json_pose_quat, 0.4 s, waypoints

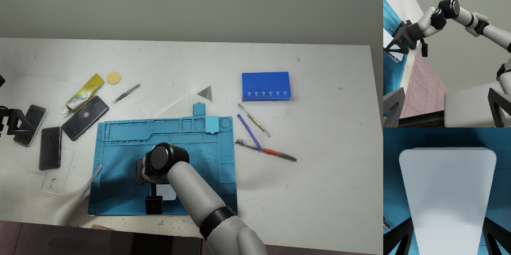R 354 -140 33, 0 -1 -100, -10 100 -1, 75. L 396 162 266, -28 -96 -9, -38 3 92, 89. Camera 277 -301 760, 30 12 -95, 9 -99 -9
{"right": {"position": [0.354, -0.140, 0.033], "rotation": [0.001, -0.048, 0.999, -0.003], "gripper": 0.075}, "left": {"position": [0.396, 0.162, 0.266], "rotation": [0.674, 0.696, -0.244, 0.033], "gripper": 0.089}}

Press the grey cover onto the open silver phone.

{"right": {"position": [0.354, -0.139, 0.028], "rotation": [0.000, -0.049, 0.999, 0.000], "gripper": 0.069}, "left": {"rotation": [0.675, 0.696, -0.243, 0.033], "gripper": 0.090}}
